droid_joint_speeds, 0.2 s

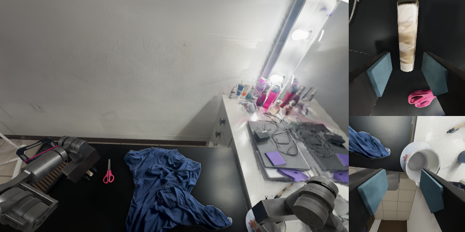R joints 102 -91 55 124 8 -133 -144, 217 -333 168, 1 0 -100, 8 -100 0, 48. L joints -118 -86 117 -44 -16 69 -76, 465 420 -11, 0 0 -100, 86 -51 0, 44. Torso joints 145. Base. Camera 78 -1 821, 69 -2 -72, -1 -100 1

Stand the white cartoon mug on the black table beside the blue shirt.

[0.00, 0.00, 0.00, 0.00, 0.00, 0.00, 0.00, 0.41, 0.01, 0.00, 0.00, -0.02, 0.00, -0.03, 0.00, 0.47, 0.000, 0.000, 0.000, 0.00]
